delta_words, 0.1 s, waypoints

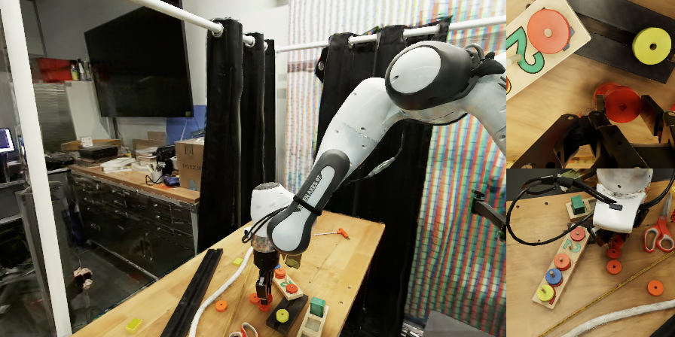R 24 548 615, -1 100 -2, -28 -2 -96, 35. Camera 597, -1 24 97, 100 3 0

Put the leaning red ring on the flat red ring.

R left 4 down 21 away 8 tipaway 1 ccw 1 tipright 1 close 35
